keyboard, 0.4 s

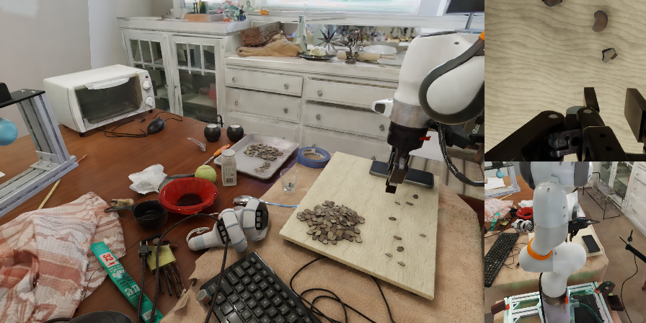R 368 413 580, 1 100 -1, -39 -1 -92, 27. Camera 501, 0 51 86, 100 0 0

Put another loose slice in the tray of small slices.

> d8 f19 s6 x1
